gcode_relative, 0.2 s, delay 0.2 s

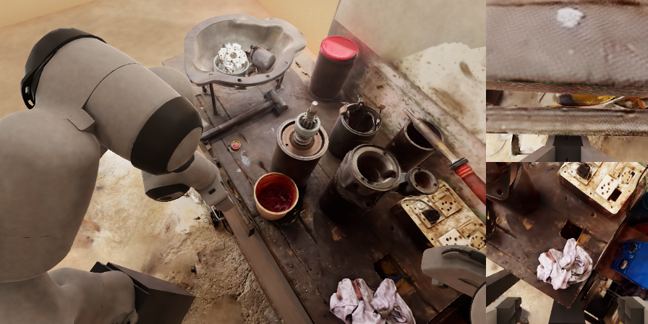R 328 -307 315, -2 0 -100, 1 -100 0, 76. L 422 230 -40, 27 -16 -95, -51 -86 0, 0. Camera 149 3 770, 43 22 -88, 47 -88 1

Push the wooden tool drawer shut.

T1 G91 G1 X0.0 Y0.0 Z0.0 A0.0 B0.0 C0.0 S77.6
T2 G91 G1 X4.6 Y-2.3 Z0.0 A0.1 B0.0 C0.2 S0.0
